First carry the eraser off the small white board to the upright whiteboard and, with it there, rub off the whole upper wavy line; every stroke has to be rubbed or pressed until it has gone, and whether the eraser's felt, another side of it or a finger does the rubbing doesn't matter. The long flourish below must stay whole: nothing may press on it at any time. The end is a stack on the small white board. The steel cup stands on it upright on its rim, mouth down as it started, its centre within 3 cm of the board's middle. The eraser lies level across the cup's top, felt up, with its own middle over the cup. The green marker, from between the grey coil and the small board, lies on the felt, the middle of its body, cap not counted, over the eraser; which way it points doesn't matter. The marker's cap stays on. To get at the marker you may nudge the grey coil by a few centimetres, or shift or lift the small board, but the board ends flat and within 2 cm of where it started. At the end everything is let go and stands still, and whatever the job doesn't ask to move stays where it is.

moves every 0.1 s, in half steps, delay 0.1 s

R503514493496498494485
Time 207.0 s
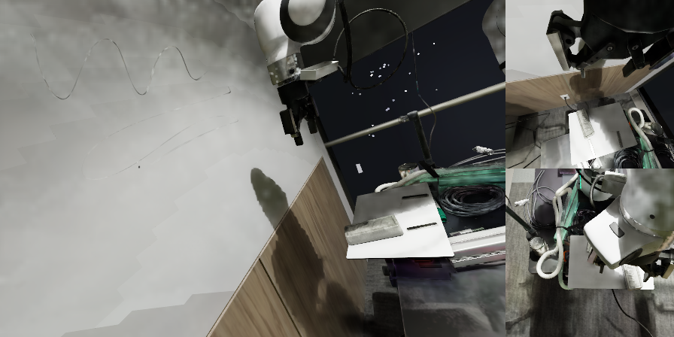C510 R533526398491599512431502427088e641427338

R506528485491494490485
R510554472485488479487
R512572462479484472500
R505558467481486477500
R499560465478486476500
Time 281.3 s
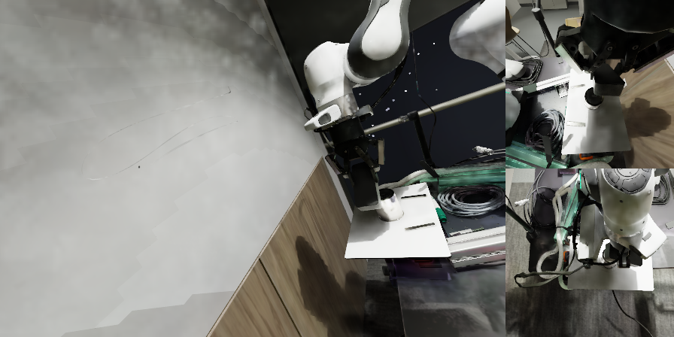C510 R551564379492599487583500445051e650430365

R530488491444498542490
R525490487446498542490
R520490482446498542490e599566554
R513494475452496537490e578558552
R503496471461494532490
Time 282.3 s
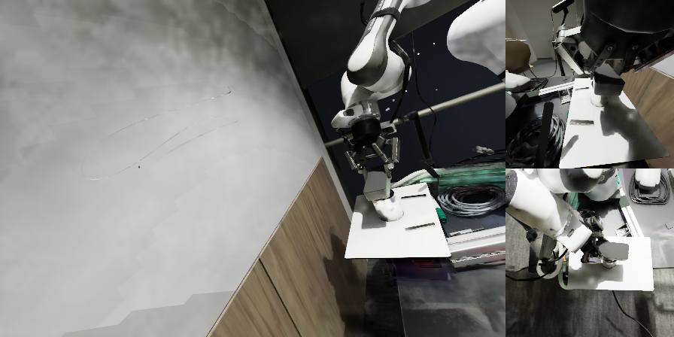C510 R561570385466581452581499441051e668442379

R483500478491494511490
R484496481493494512490
R486494481493494512490
R486490481494494510490
R485488483494494510490
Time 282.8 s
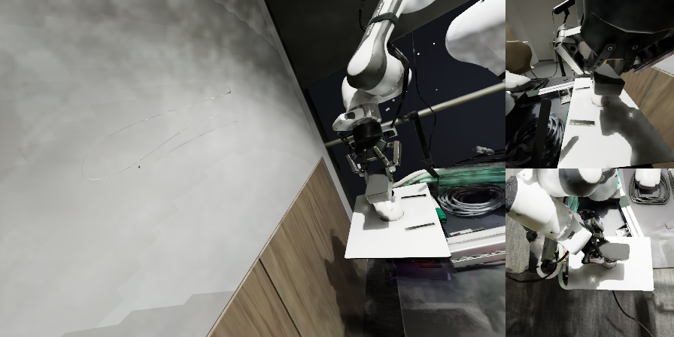C510 R561572384466580451581499441051e667443382

R485486483495494511490
R485486483495494511490
R487486484494496508490
R489488485495498507490
R492490488496498505490
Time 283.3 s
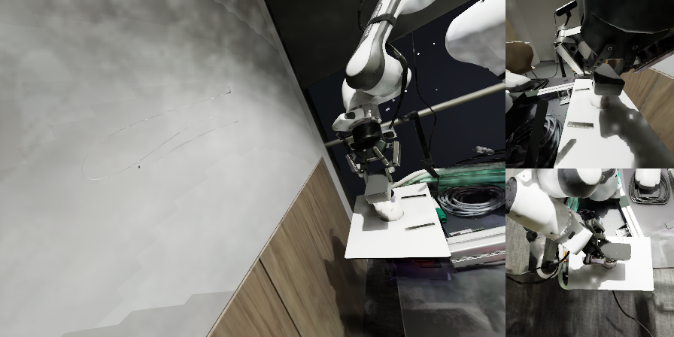C510 R560571383464578449582500443051e667443382

R497492492
R500496494
R502498494
R503500497
R504502500
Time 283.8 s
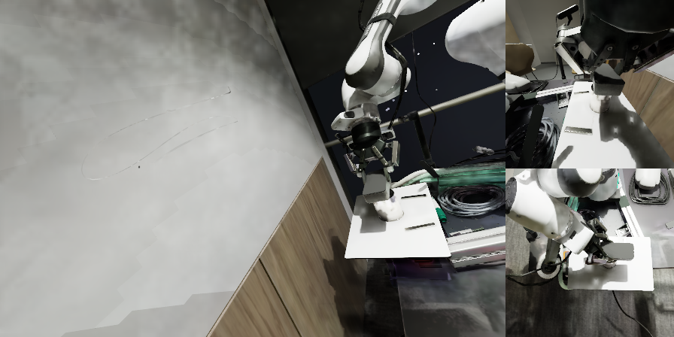C510 R559570382463577448583501444051e668444383

R504502502
R504502502
R504502502
R504502502
R504502502
R504502502
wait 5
R502506501
R502510501
R501514503
R499518502
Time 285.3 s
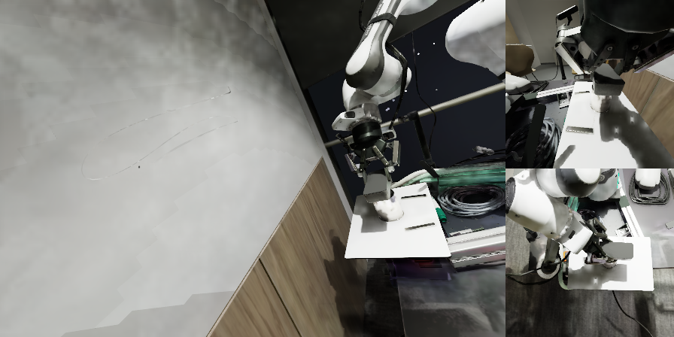C510 R559570382463576447582501443051e669444383

R497520501
R494520504
R492518508
R492514510
R492512510506500500529
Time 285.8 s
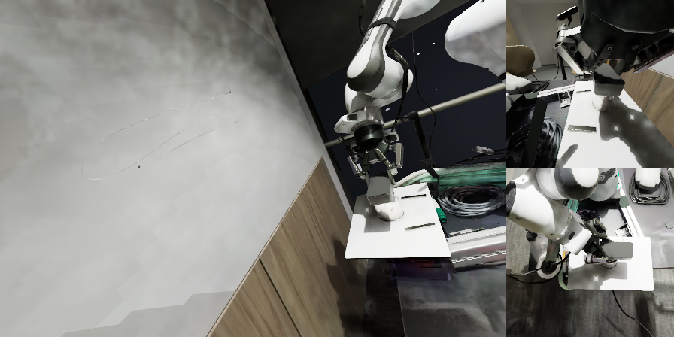C510 R560572381463576446582499443051e668445385

R493510512506500500529
R493508512506498500529
R494508510506498500522
R494508510507498499513
R494506508505500498505
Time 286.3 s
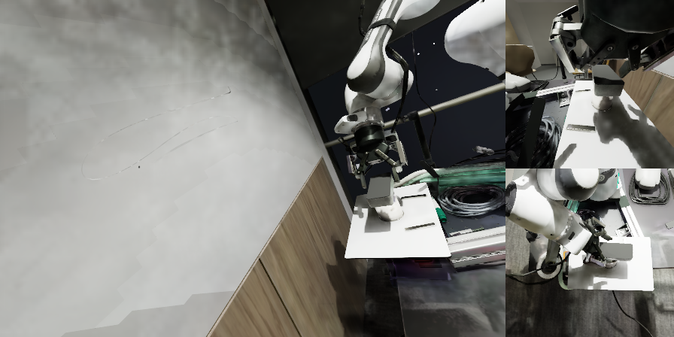C510 R560573381463576447582500443077e668445385

R497506507
R500502506
R498500504
hold
hold
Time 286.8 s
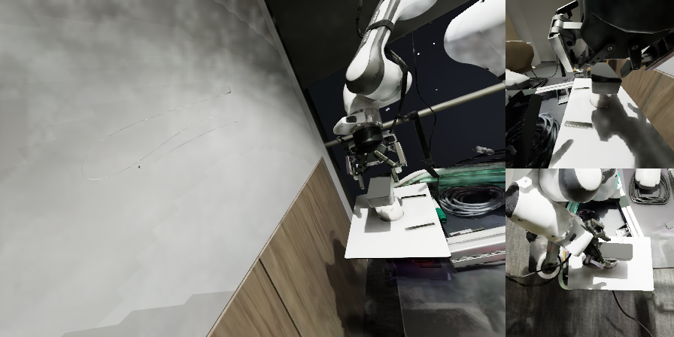C510 R559574382464578448583501444079e666444385

hold
hold
R503478503501500498500
R508458512505500498500
R511446511512500492500
R513444510519500486500
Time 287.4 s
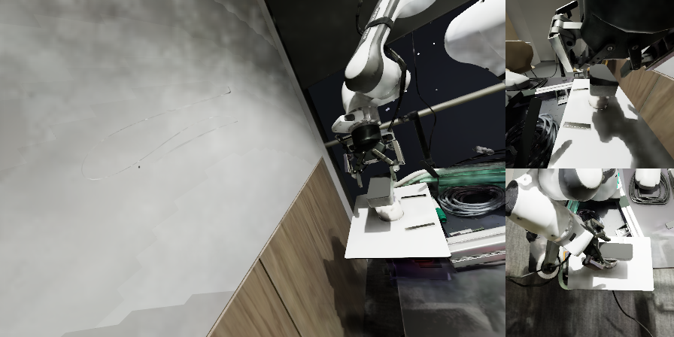C510 R559571383464578450582502443079e666443383

R513458499529498477500
R514474486536496471500
R515488478542496466500
R515498478545496464500
R516502483548498463460
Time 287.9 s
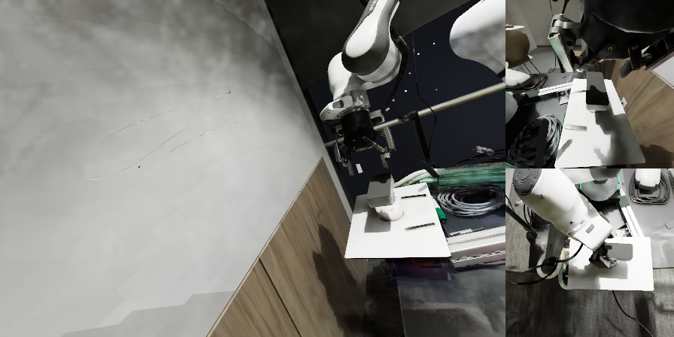C510 R557562383474590464583503445079e666437371

R514502486547500465460
R514502488549500466460
R515502491550500469460
R519502491550500469466
R520500493552502469476
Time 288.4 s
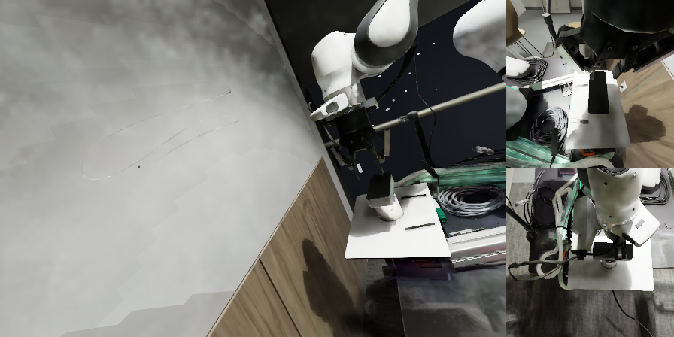C510 R555560378492599491585502448044e658431360

R524500495553502472486
R521498496555504473495
R524498495557504478500
R525498493558504481500
R528502490559504483500
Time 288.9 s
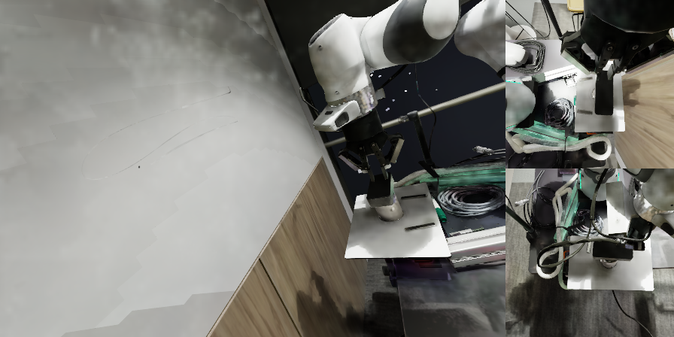C510 R558561371507598520586505449025e651429352

R529504486560504486500
R536512480560504490500
R540518476561504493500
R550534479555502497500
R558546485549500501500
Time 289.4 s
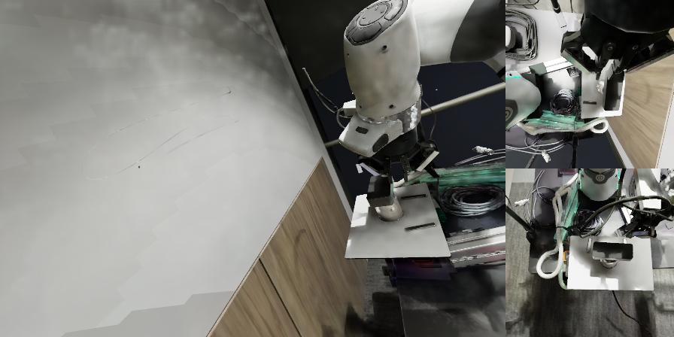C510 R564563364514585551586515452025e643427346

R560550492542500504500
R567556500534498506500
R569560505529498508500
R571564506524496510500
R551548508518496509500
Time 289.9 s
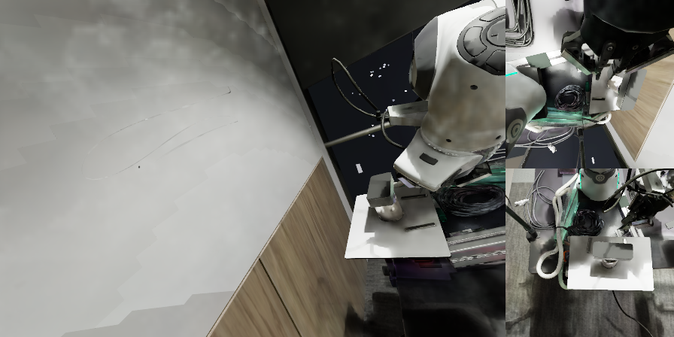C510 R575573359512573567586526456025e630426341

R552552506513496510500
R550554505512496512500
R548552505512496512500
R545552512511496509500
R534550516508496508500
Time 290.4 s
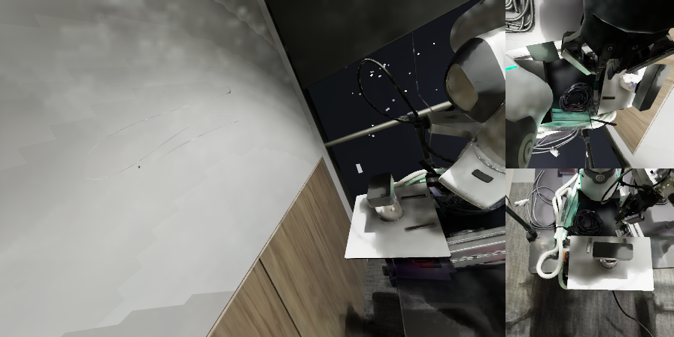C510 R584583359507569572586533460025e619428338

R523538518506496507500
R514532523502498505500
R506528526500498506500
R500526530500498506500
R500518526
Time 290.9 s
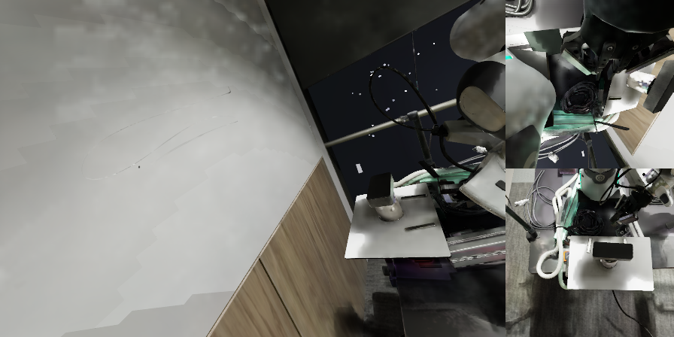C510 R588589361504567574586536463025e608431336

R503516525
R500516522
R497516523
R496518524498502506500
R496518524
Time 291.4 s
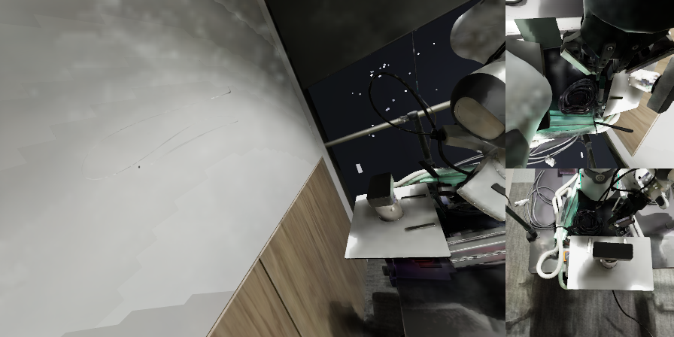C510 R588591363503567574586537464025e604432337

R498514521
R498510516
R497508512
R498506510
R498504510
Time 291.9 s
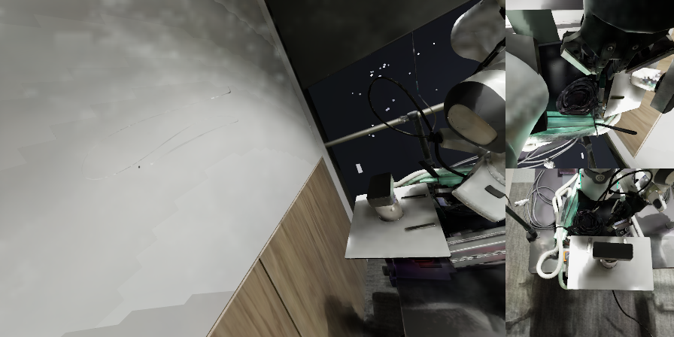C510 R588593365503567574585537463025e601433338

R498504510
R501502509
R501502507
R503500503
hold
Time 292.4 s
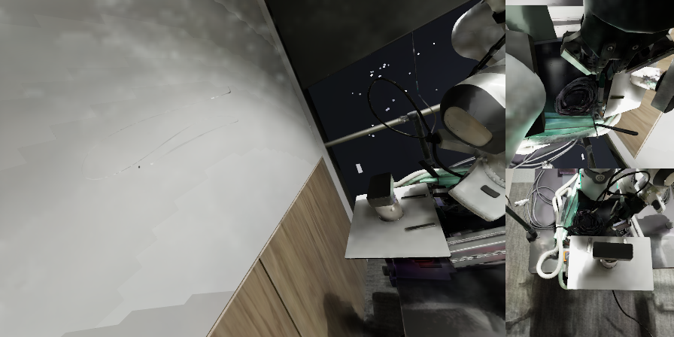C510 R587594366502568574585538463025e600433338

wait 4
R501502503
R500506506
R498510510501500503500
R498514514
R498516514
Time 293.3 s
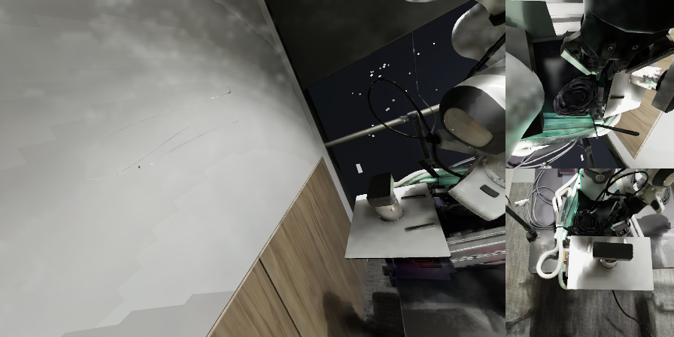C510 R587594367501568574584539463025e599434339

R497518514502504501500
R495520513
R490520513
R488520514501504503500
R488520514
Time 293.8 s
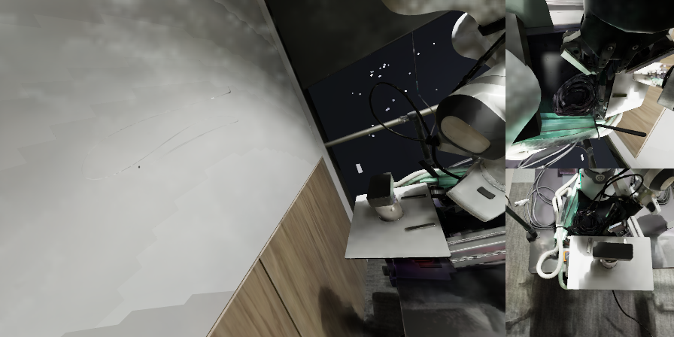C510 R588597370501567574584540463025e595436339

R488520514
R490520513502504501500
R492520514
R497520514
R500518511498498495500
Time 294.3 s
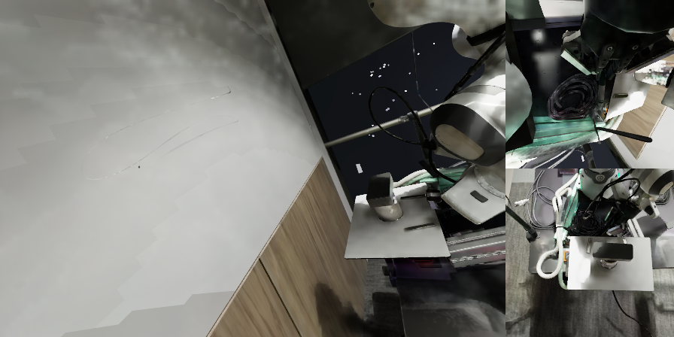C510 R586599371500567574583542462025e591438340

R501516507495494491500
R503512503491492490500
R504508502490490487500
R504504500492490488500
R507504499492490488500
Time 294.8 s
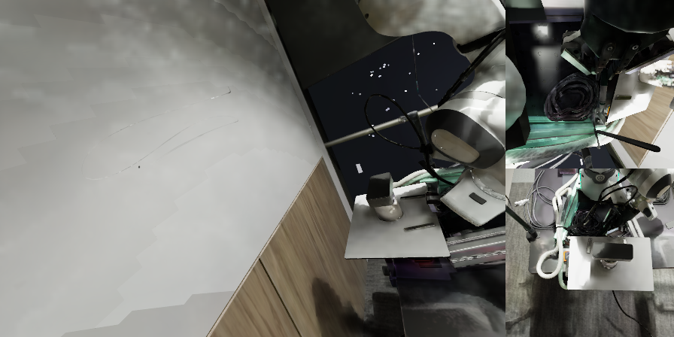C510 R586601372499569572585538464025e589439341

R508504497491494490500
R510506498493496491500
R504504500496498494500
R500502504
R500500504
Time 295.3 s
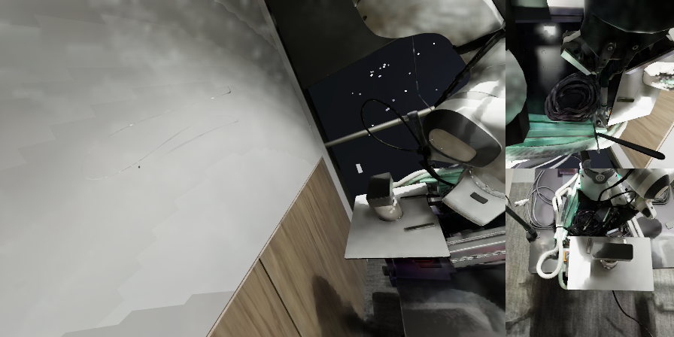C510 R587602372500572569587534465025e589439342

R500500504
R500500504
R500500504
R500500504
R500500504
R500500504
R500500504
R500500504
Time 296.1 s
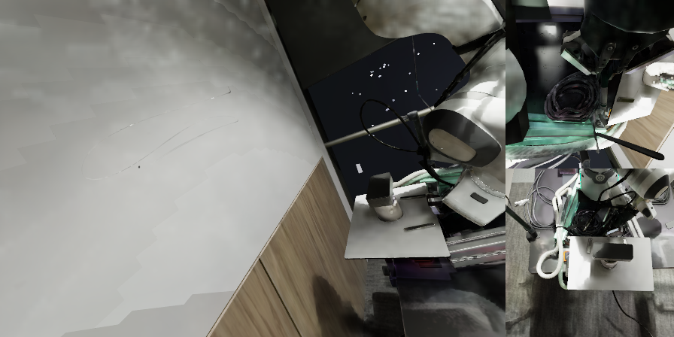C510 R587602372500572569588534466025e589439342

R500500504
R500500504
R500500504
R500500504
R500504504
R500506504
R500506504499500497475
R501506503499500497475
R504506502500500496477
R509508499500500496482
R509508499500502496482
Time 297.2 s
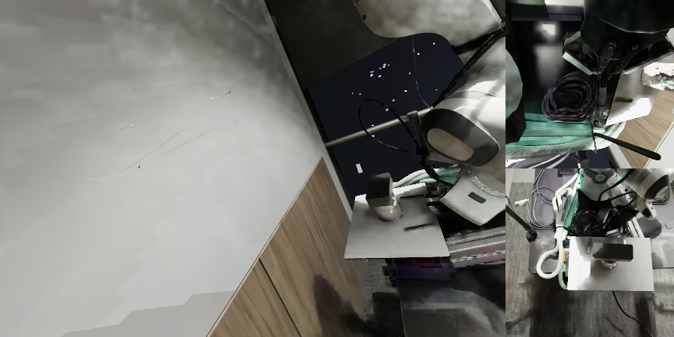C510 R586602372499572570588534467018e590438342

R509508499500502496482
R509508499
R509508499
R509508499
R509508499
R507502494
R504496491
R503490486
R502484479
R497480471
R492474462
R488470456
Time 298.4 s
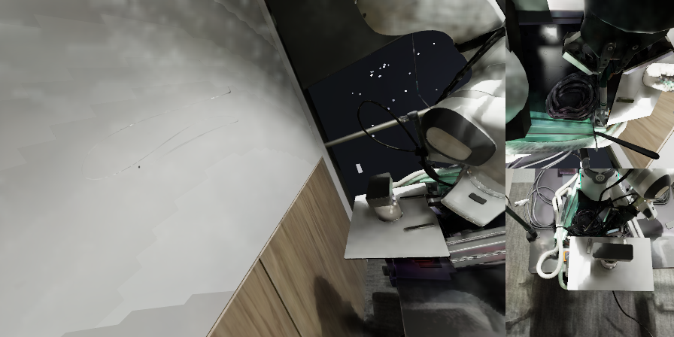C510 R587601371502572569589531465018e591438342

R486466451
R485462446
R487458443
R487444443500500504490
R489432443501504503490
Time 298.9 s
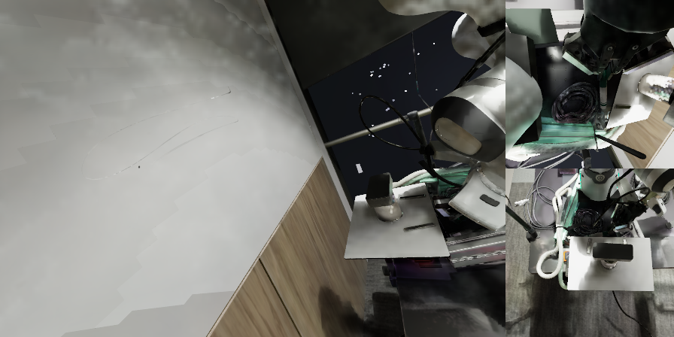C510 R586598363503573568589530464018e597435339

R480406455500516500490
R470386468502528496490
R458366476500536494490
R449356477499542491490
R449362477496546490490
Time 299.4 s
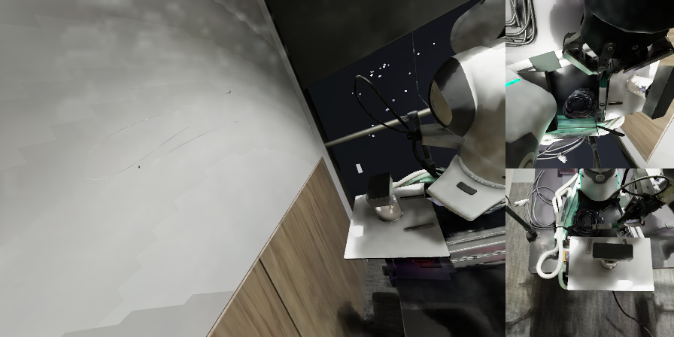C510 R581584356517573566583526450018e614429339

R455372479494548489490
R460394488492552488490
R463412496492554488490
R463434506489554489490
R462446513489556489490
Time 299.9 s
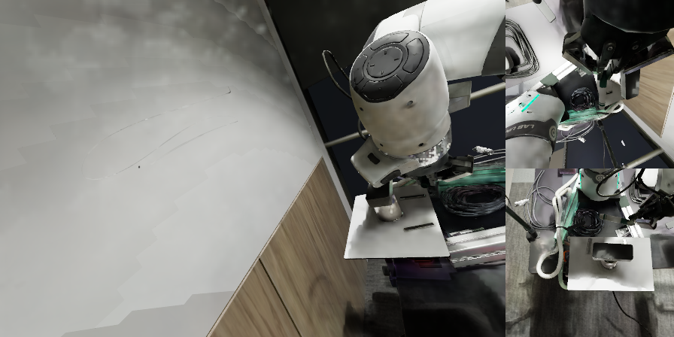C510 R572564357539574555564521426018e624427343

R462462519488556488490
R461472521488556488490
R460484524488556488490
R457490526488556488490
R454494527488556488490
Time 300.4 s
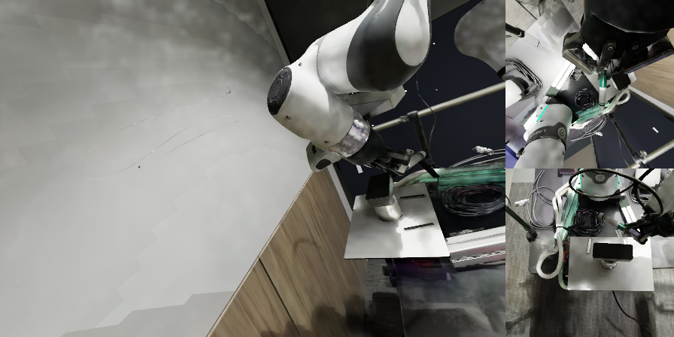C510 R565558366555576533536514408018e618427347

R452496528487556490490
R449496529487556490490
R447496528487556490490
R445496527487556490490
R442496526484556491490
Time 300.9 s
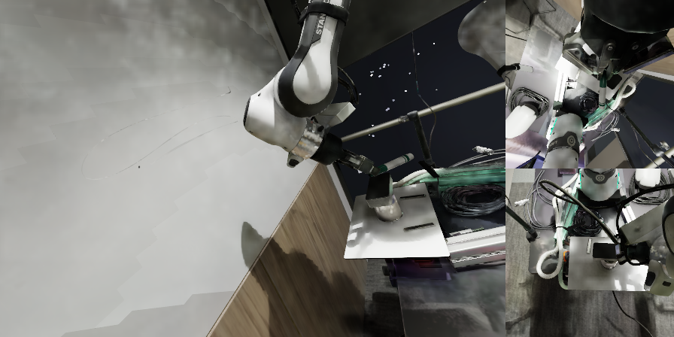C510 R558557378564577507502508400018e607431352

R441496521486554492490e424538547
R444496516486548492490e432536545
R452496502488536493490
R457504489490528494490
R460508477492522492490
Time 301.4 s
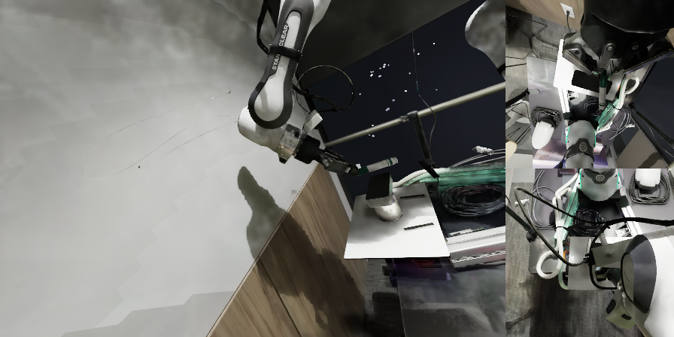C510 R552558389563576484473502404018e598435359

R465510470492518492490
R469510465494514493490
R474512463494510493490
R477512462493508495490
R479512461495506496490
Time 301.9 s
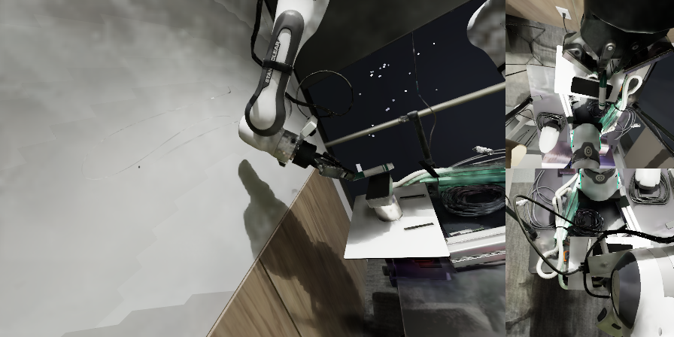C510 R550561391562575478466501406018e593438362

R479512461495506496490
R477510462496506498490
R476506464496506498490
R474502463496506498490
R476500464496506498490
